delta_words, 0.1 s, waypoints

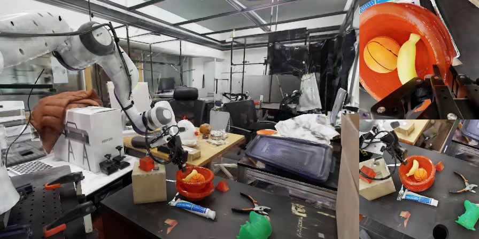R 6 428 854, 28 91 -31, -61 42 67, 15. Camera 525, 0 21 98, 100 2 0

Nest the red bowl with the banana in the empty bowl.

R down 11 tipaway 0 close 15
